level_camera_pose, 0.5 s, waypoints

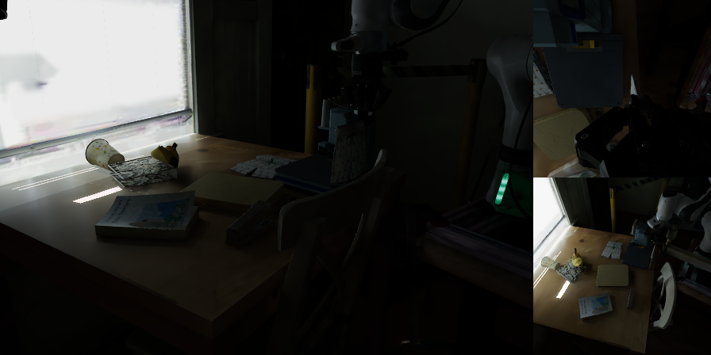R 248 245 1159, 0 100 -4, 74 -3 -67, 16. Camera 449, 0 33 95, 100 0 0
R562561540500600496574497433016

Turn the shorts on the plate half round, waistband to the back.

R547569555500600500570500429000
